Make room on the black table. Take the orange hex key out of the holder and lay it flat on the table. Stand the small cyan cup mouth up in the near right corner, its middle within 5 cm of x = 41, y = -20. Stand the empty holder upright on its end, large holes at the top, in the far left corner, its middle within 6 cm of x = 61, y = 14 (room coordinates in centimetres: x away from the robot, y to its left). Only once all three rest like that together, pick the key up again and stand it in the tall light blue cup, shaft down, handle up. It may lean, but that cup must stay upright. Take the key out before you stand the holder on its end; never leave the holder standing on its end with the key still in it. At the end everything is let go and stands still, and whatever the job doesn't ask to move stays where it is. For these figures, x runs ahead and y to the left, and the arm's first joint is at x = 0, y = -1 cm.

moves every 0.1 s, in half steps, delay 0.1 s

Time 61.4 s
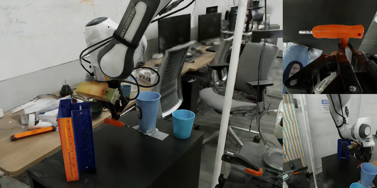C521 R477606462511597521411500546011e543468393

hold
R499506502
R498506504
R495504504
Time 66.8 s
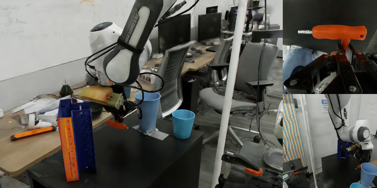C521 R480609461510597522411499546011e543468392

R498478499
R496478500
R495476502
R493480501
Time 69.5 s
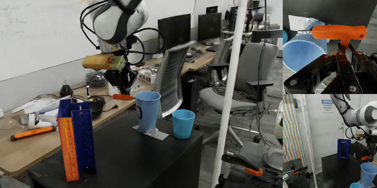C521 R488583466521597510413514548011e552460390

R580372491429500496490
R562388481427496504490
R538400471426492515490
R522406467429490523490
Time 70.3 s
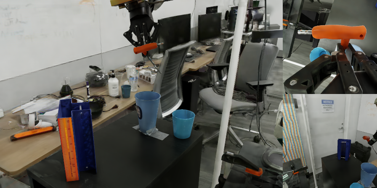C521 R504547456512582444407529522011e562461401

R502470488449484548490
R506516494455484546490
R505552498467488537490
R505566498474492527490
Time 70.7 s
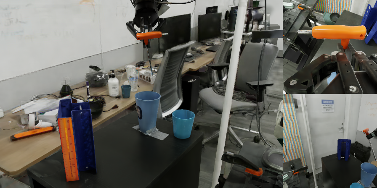C521 R504541453500566425401508508011e564465408

R504550502485496515490
R502526501493500505490
R503506504
R502496505
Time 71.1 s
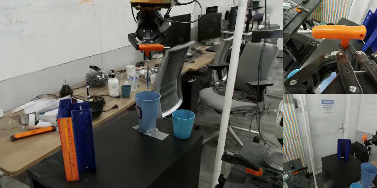C521 R504549452497559419400499503011e564470413

R502494508
R505496507
R508498506
R507500504
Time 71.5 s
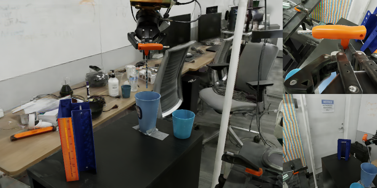C521 R504548452496559419400498504011e564470413

R506502501
hold
hold
R501502498
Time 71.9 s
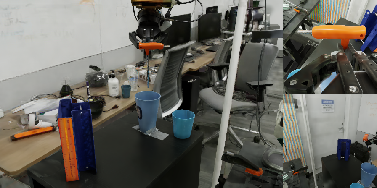C521 R504548453495559419400499506011e565470414

hold
hold
hold
hold
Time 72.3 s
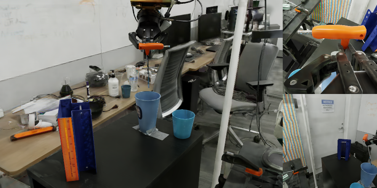C521 R504548453496559419400500505011e565470414

R501526503
R502550505499500502490
R500592509
R499628515497502505490
R499652520497500505490
R500662521496500507490
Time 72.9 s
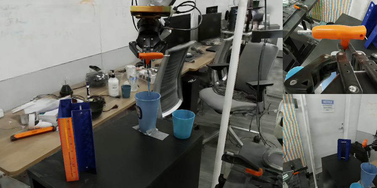C521 R504555453496558419400502506011e564473415

R502648522498500508490
R499630522501500507490
R498594521501500507490
R496566520503500506490
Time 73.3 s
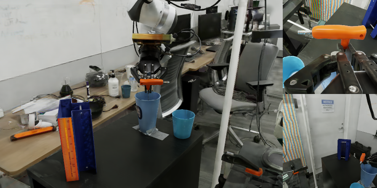C521 R505577454495556417400501507011e562483421

R496538520503498506490
R495522518504498505490
R495514518504498505514
R497514514504498505510
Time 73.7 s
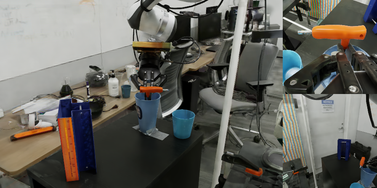C521 R505584454494556417400500507011e561487423

R498514512504498505510
R499516511
R499516511
R499516511
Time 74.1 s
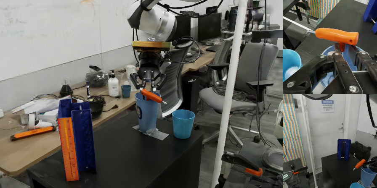C521 R505584455494556417400500507021e561487423

R499516511
R500512509
R500508504
R497504501
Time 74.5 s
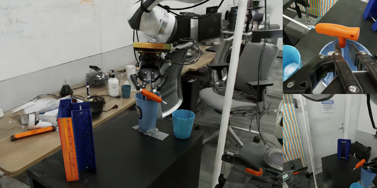C521 R505585456494557418400498506021e561488423

hold
R496498498
hold
hold
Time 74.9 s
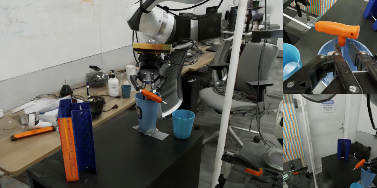C521 R505586456495557418400498505021e560488423

R502480517
R503464533
R503428545497502501519
R506398548496502500518
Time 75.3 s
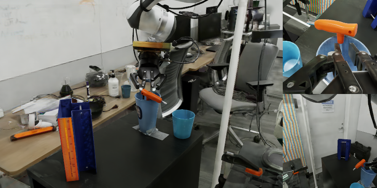C521 R504585458494559419400498506021e560488423

R507372542494502499540
R505358532493504496538
R505370521493504496540
R503388511493504496536
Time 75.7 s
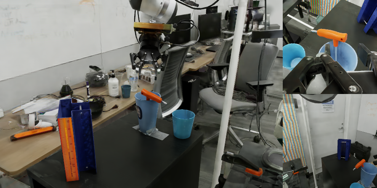C521 R505568466494559420400497505056e562488424

R504424502495502497527
R505454496493502496518
R506474492492504498509
R507482490492504498500
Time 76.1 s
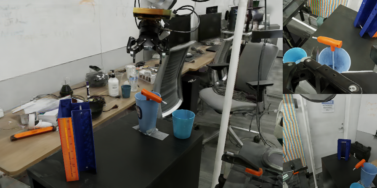C521 R504558468494560420400497505087e562488424

R507484490492504498500
R507484490492504498500
R506486492492504498500
R503488495
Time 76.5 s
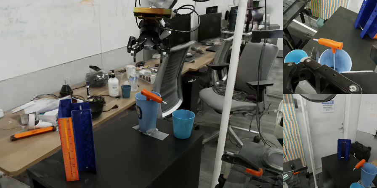C521 R505557467494558419400498505088e563488425

R500492496
R496496498
hold
hold
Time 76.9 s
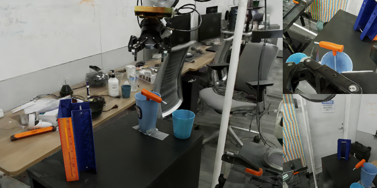C521 R506556467493556418400498507088e563488425

hold
hold
hold
hold
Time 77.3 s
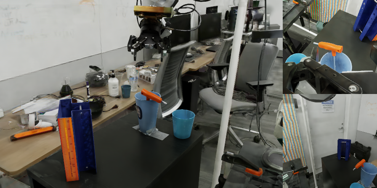C521 R505556466493556418400498507088e563488425

hold
hold
hold
hold
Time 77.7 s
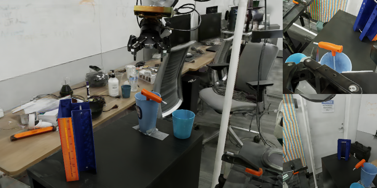C521 R505556466493556418400498507088e563488425

hold
hold
hold
hold
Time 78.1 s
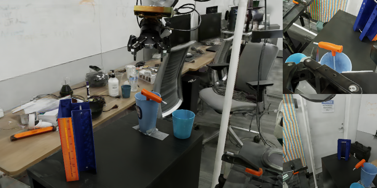C521 R505556466493556418400498507088e563488425

hold
hold
hold
hold
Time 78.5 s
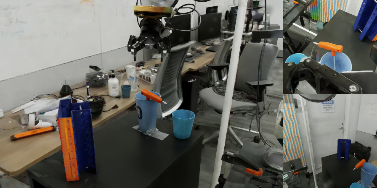C521 R505556466493556418400498507088e563488425

done
